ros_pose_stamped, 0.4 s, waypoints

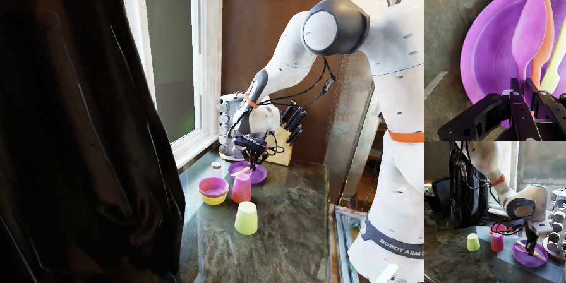R 432 -307 40, 0 -3 -100, 99 -12 0, 11. Camera 234 544 534, 40 -83 -39, -90 -44 0
pose: {position: {x: 0.4321, y: -0.3072, z: 0.0396}, orientation: {x: 0.748, y: 0.664, z: -0.009, w: 0.009}}
gripper: {position: 0.0114}

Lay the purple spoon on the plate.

pose: {position: {x: 0.4307, y: -0.3033, z: 0.0427}, orientation: {x: 0.748, y: 0.664, z: -0.005, w: 0.003}}
gripper: {position: 0.0000}
